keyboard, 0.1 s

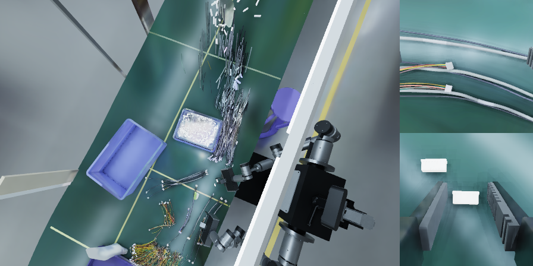R 130 1311 -177, -55 82 -18, -30 1 95, 30. L 20 1207 -421, -26 96 9, 37 1 93, 92. Camera 1331, 0 99 15, 100 0 0

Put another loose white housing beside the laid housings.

R> f1 z4
